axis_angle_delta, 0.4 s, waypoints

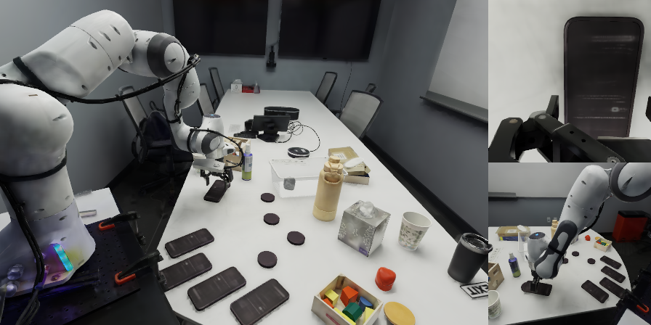R 579 311 36, 8 5 -100, -62 78 -1, 88. Camera 83 -608 653, 52 74 -43, 83 -56 3

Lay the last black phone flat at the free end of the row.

position: 0.2 0.1 -0.6; rotation: 0.52 0.78 0.35 0.5; gripper: 8.8
